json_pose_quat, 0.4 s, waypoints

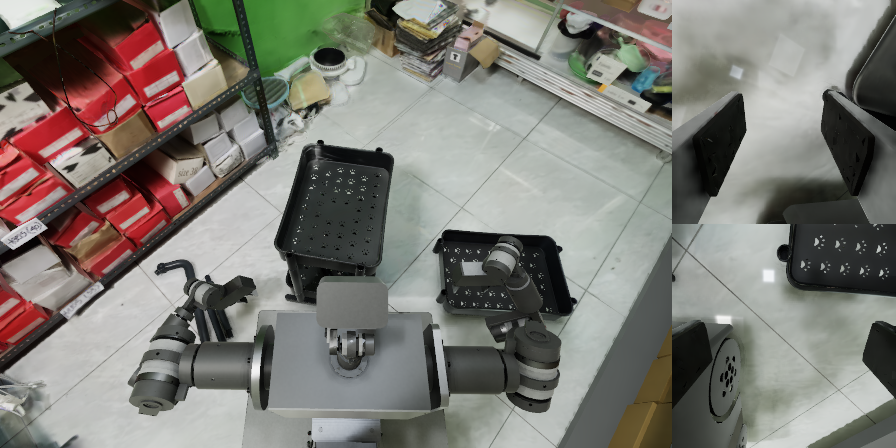R 298 -400 328, 1 2 -100, 4 -100 -2, 86. L 335 362 115, 23 -36 -90, 38 -82 42, 43. Camera -131 18 1430, 52 1 -86, 2 -100 0
{"right": {"position": [0.298, -0.400, 0.328], "rotation": [0.010, -1.000, -0.020, -0.007], "gripper": 0.086}, "left": {"position": [0.335, 0.362, 0.115], "rotation": [0.206, 0.951, 0.218, 0.075], "gripper": 0.043}}

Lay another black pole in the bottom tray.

{"left": {"position": [0.196, 0.435, 0.070], "rotation": [0.063, 0.961, 0.255, -0.082], "gripper": 0.044}}
